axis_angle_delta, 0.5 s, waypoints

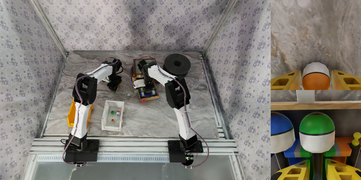R 385 -93 36, 1 -1 -100, 98 20 1, 18. L 403 128 14, -3 -8 -100, 92 -40 0, 35. Camera -138 -15 952, 49 1 -87, 1 -100 0

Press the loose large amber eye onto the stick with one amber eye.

right position: -0.3 -0.3 5.7; rotation: -0.68 -0.72 0.16 0.5; gripper: 1.7
left position: 0.0 0.0 0.0; gripper: 2.1
